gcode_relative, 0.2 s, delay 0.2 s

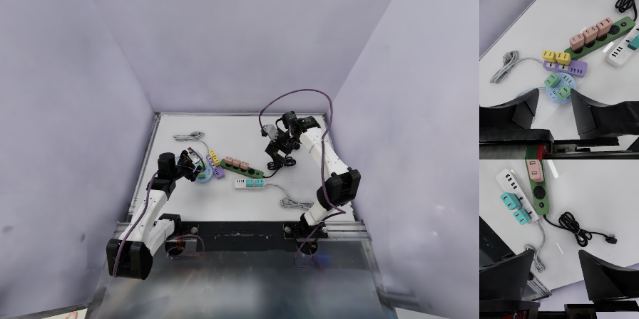R 308 -182 200, 17 35 -92, 89 -46 -1, 86. L 276 215 155, 70 -53 -47, -68 -69 -24, 64. Camera -167 11 944, 52 -1 -86, -1 -100 0

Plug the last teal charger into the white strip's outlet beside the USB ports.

T1 G91 G1 X2.6 Y-4.5 Z0.7 A-0.1 B-0.2 C-0.9 S86.2
T2 G91 G1 X0.0 Y0.0 Z0.0 A0.0 B0.0 C0.0 S63.8
